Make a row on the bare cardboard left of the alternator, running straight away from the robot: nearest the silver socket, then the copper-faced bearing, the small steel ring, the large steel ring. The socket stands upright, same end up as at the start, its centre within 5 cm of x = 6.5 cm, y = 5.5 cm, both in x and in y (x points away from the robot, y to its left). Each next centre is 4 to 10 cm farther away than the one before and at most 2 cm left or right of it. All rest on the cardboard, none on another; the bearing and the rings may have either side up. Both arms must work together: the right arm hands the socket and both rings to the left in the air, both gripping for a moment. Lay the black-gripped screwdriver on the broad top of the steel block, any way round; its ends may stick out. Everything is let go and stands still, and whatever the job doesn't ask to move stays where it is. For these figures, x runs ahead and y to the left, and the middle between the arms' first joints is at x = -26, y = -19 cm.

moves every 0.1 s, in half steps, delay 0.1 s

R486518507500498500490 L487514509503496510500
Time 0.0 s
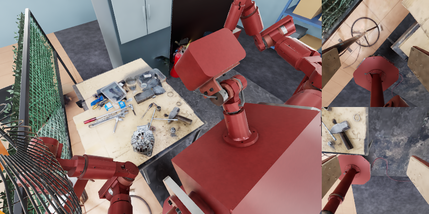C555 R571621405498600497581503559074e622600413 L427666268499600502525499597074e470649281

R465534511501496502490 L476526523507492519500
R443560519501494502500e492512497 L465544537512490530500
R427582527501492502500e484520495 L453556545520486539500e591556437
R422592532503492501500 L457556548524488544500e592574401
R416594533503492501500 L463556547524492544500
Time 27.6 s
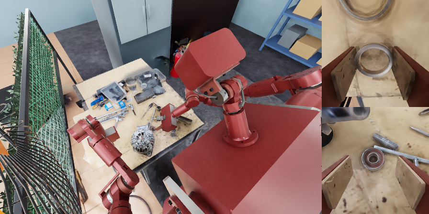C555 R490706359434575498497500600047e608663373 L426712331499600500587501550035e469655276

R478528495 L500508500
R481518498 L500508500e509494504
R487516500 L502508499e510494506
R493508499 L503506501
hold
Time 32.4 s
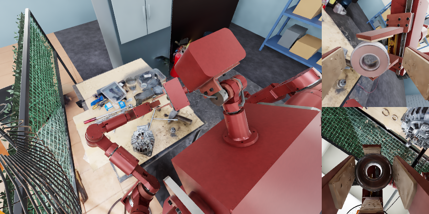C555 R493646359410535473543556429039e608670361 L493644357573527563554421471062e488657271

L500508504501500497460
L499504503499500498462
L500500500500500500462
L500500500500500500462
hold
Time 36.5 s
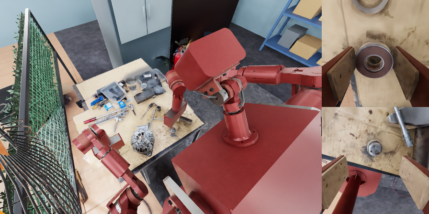C555 R519688354500600500563500577057e581635384 L435710319500600499583500555039e477662268

hold
R500520500 L500502500
R502540499 L500506500
R504562498 L500508500
R504578498 L500508500
R504562500 L500508500e518494505
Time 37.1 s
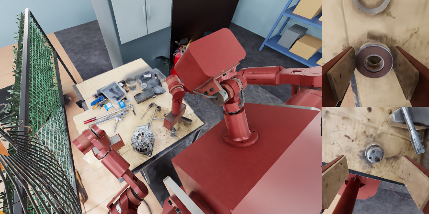C555 R519700355500600500563500577057e583639383 L435711319500600499583501555039e477662268

R502540499 L500510500e518494505
R500526500 L503508501
R500520500 L501508502
R500512500 L500506500
hold
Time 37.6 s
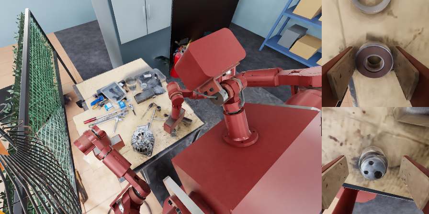C555 R519707355500600500564500577057e585643382 L435712319500600499583501555039e479661268

hold
hold
R500500500500500500460 L500502500500500500524
R500500500500500500460 L500502500500500500524
R500500500500500500468 L502502499502500499514
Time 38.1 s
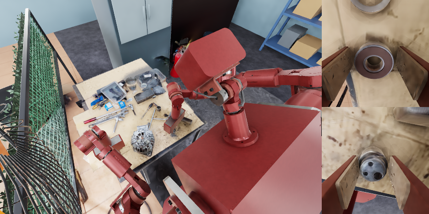C555 R519707355500600500564500577029e585643381 L435713319500600499583501555055e479662268

R500500500500500500474
R500500500500500500474
R500500500500500500474
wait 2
L501474502
L501448502501502502500
R500478500 L506412504510510506500
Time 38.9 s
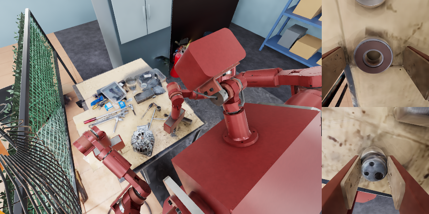C555 R519707355500600500564500577027e585642382 L435710318501600499583500555062e480661268

R500454500 L510382506516516510500
R500420500 L521380510529528514500
R496392500 L530384516540538518500
R478384500 L538410517544540516500
R462380501 L540428518546542513500e499532458
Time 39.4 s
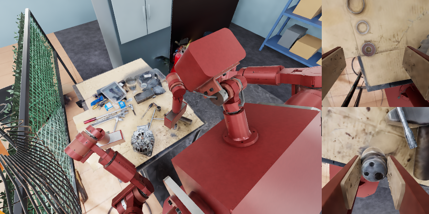C555 R519689355501600500563500577027e580635383 L440680322491596526595500532062e483661268

R436394496 L549446518546542508500e492538448
R412410494 L551454522547544506500
R407430493 L554464524547542499500
R405442493 L557466525547542497500e506530441
R433462495 L563474527546542493500e498532436
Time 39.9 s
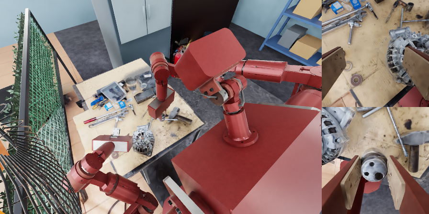C555 R496664354501600500564500577027e563616376 L456665329510570571599500487062e487669255

R459476494 L565478528546542489500
R480488496 L573484535544542485500
R496498497 L581486542544542480500e499516458
L590492556539540479500e489514470
Re501488506 L595502566536538478500
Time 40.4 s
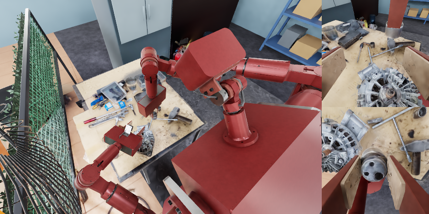C555 R491661353501600500564500577027e557608370 L474661339545537581587500451062e488673244

Re501486506 L579506559522526482500
L560504553510514488500e490502507
L541506542504506496500e479508497
L529506532504502498500
L516502514
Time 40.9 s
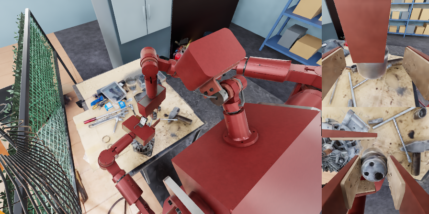C555 R491660353500600500563500578027e557607371 L492663353562519576578499437062e488674244

L504500503e492502497
Le489504496
hold
hold
hold
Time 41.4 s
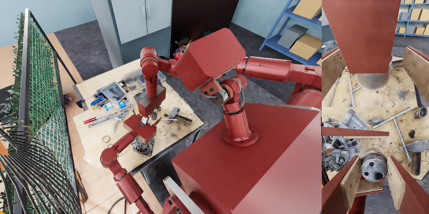C555 R491660353500600500563500578027e557607371 L493663354562518576577500437062e487674244

L501494502
L500488504
L499492503e481504498
Le482506495
hold
hold
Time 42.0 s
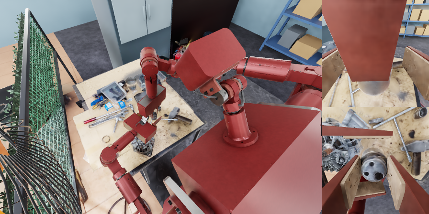C555 R491660353500600499563500578027e557607371 L493662355563518576577499437062e485674244

hold
L500500500500500500460
L500500500500500500460
L500500500500500500463
L500500500500500500467
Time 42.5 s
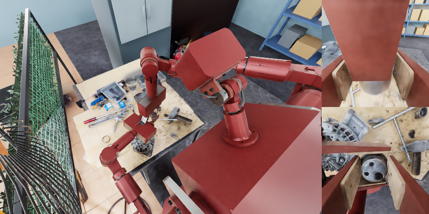C555 R491660353500600499563500578027e557607371 L493662355562518576577499437034e485674244

L500500500500500500467
L500500500500500500467
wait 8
R498500501500500500515
R498500501500500500515
R500500500500500500507
hold
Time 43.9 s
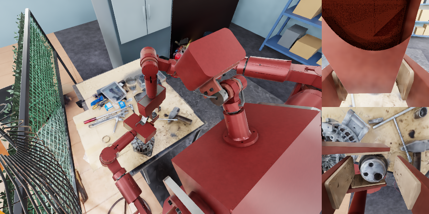C555 R491660353500600499563500577042e557607371 L493662355562518576577499437034e485674244

hold
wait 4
R500478500
R499454498
R500452536500516500500 L487496482500492500490
R500460572500534500500 L471492465500484500490e496518446
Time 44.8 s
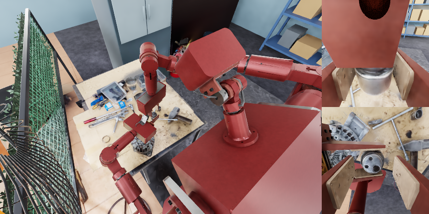C555 R491655354500600500565500576041e557604372 L492661354562518577578500437034e486675242

R499488597501548502500 L449494443499464498490e517522404
R498516604500556504500 L431492425500448500490
R500538589500560509500 L426500418498442501490
R499548565500558513500 L427508420497440499490
R500556554500556513500 L427510425499438498490e594462384
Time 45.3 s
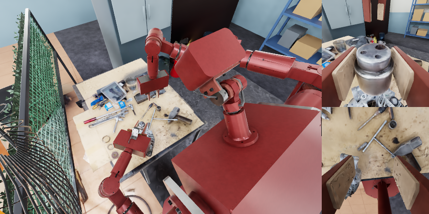C555 R490657379493600501595506531041e563605380 L474659335519518597598501480034e501674216

R500560549500556513500 L428516426499438498490e592450392
R499562547499556516500 L435524432497442499490
R499562547499556516500 L440528438499444498490
R499564547501556515500 L448536445499452498490e552450447
R499564547501556515500e532544511 L455538453499456498490e530466461
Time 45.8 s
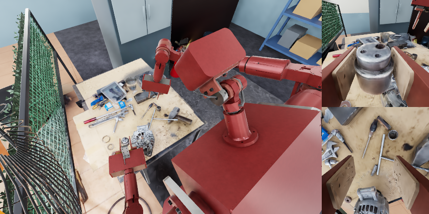C555 R489673392480598509595521477041e572619386 L456665318467518593594499534034e522661196

R493576544500548513500e523540502 L463540465500464500490
R488588539501538511500 L470542470500470500490
R489570523500520504500 L474548475499472498490
R491550509 L476550478500474500490
R495526503 L475574481500476500490
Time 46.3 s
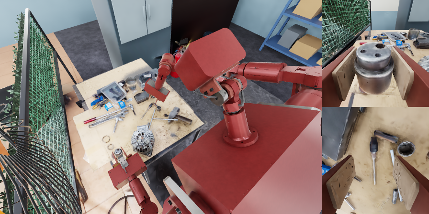C555 R487692401476596515583528451041e576628385 L447677310441518579580500560034e522659190

R498506501 L476596483498476501490
L484604490499482503490
L492608497501488502490e424548504
L493582499e437538504
L496556500
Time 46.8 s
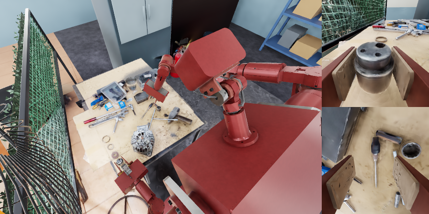C555 R487693401476596515583528451041e575628384 L444702307430518569570500571034e511667190

L498526501
L498504501
hold
hold
hold
R492518502500500500488 L500504500
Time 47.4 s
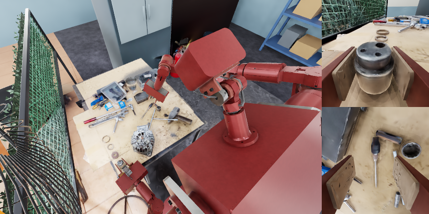C555 R487693401476596515583528451041e574628384 L443707308430518569570500571034e507669191

R485536505497502499488 L500506500
R480552505496502497500 L500506500
R477562507497502495500 L500508500
R484556504 L500508500
R493546499 L500506500
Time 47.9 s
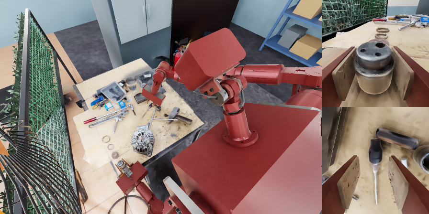C555 R483707403479597513583524450030e567626377 L443709307430518569570500571034e506670191

R496532497 L500508500
R499524498 L500508500
R500512500
hold
hold
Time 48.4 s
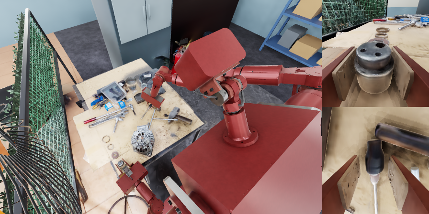C555 R482712403479597513583525450030e564625374 L443709308430517569570501571034e505670191

hold
R500502500500500500470 L501502502500500500528
R500502500500500500470 L500500500500500500528
R500500500500500500481 L500500500500500500517
R500500500500500500481
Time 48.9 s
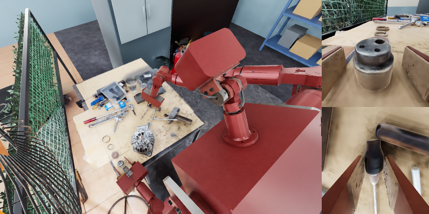C555 R482712403479597513583525450020e565625374 L443710308430518569570500571061e505670191

R500478500500500500481 L500480500
R500456500 L500460500
R500422500 L506438490
R501396502500502500490 L514424479
R496404533506518508490 L514444479
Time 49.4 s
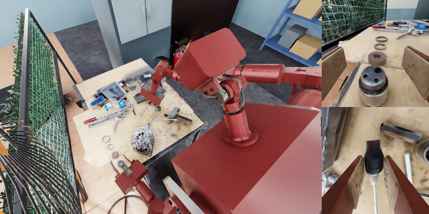C555 R482700402479597513583524450020e567624377 L444699307430517569571501571061e510668189

R493420562513534513490 L512464483
R495468576516542514490 L507482492
R494510583517546516490 L504496498
R497520562512534512490
R495512540509522509490
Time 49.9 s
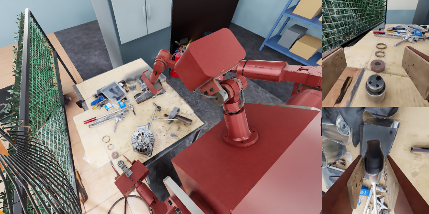C555 R481688420475591533558541429020e569621382 L446692304430517569570500571061e515663186

R497506517504510504490
hold
hold
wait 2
R499516503
R497532504
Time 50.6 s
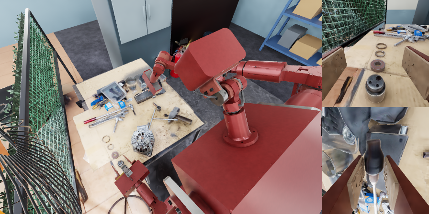C555 R480690424475589537551545427020e568621381 L446692304430517569570500571061e516663186

R497530504
R496522502
R498518501
R498518501
R498510501
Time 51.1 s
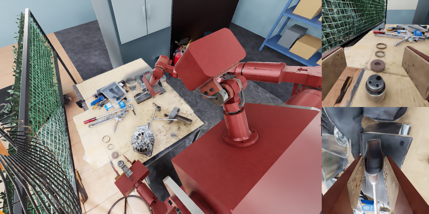C555 R480696424475589537551545427020e567622379 L446692304430517569570500571061e516663186

hold
hold
hold
R500500500500500500514
R500500500500500500510
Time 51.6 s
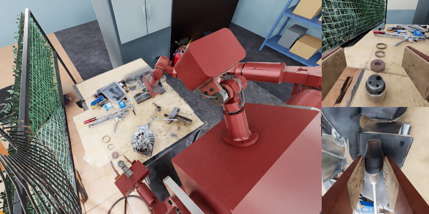C555 R479697424475589537551545427027e566622378 L446692304430517569570500571061e516663186

hold
hold
hold
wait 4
R504486496
R508474489
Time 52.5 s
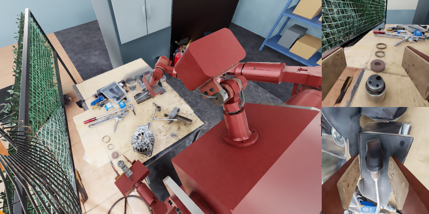C555 R479696424475589537552545427030e567622379 L446692304430517569570500571061e516663186

R515452481
R521432474
R518442478
R514458484
R507478492
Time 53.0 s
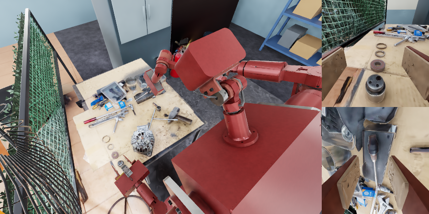C555 R484683417475590537552544427030e572623384 L446692304430517569570500571061e516663186

R502494499
hold
hold
hold
hold
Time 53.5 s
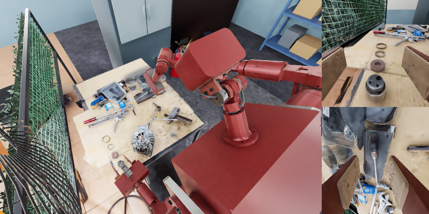C555 R484682417475589537552545427030e573623385 L446692304430517569570500571061e516663186

hold
hold
hold
hold
hold
